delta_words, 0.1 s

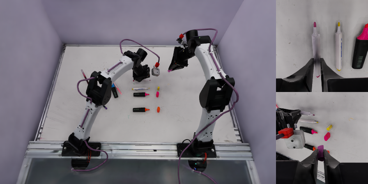R 185 763 567, -45 86 25, 89 46 -1, 11. L 13 906 581, 38 92 6, -1 7 -100, 12. Camera 954, 0 88 48, 100 0 0

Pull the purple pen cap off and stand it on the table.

R right 15 down 7 near 2 tipnear 2 tipright 12 close 11 L left 3 down 17 near 1 tipleft 2 close 12
